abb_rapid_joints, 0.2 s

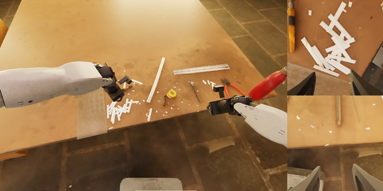R joints -13 -62 43 109 -88 -42 -36, 505 -310 123, 43 8 -90, 17 -98 0, 46. L joints 79 50 -112 -95 69 54 8, 559 206 140, 7 -10 -99, -82 -58 0, 50. Torso joints -177. Base. Head 0 58. Camera 159 63 809, 52 0 -85, 0 -100 0
T_ROB_R: MoveAbsJ [-13.3,-62.5,42.6,108.9,-87.9,-42.2,-36.2], vmax, fine, tool0;
T_ROB_R: g_MoveTo 45.7;
T_ROB_L: MoveAbsJ [79.4,50.0,-111.6,-95.1,69.5,53.9,8.4], vmax, fine, tool0;
T_ROB_L: g_MoveTo 49.5;
Set_torso [-177.5];
Set_base [0.0,0.0,0.0];
Set_head [0.0,57.7];

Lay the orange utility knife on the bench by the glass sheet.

T_ROB_R: g_MoveTo 44.8;
T_ROB_L: g_MoveTo 49.1;
Set_base [9.4,2.9,-0.2];
Set_head [0.0,57.8];
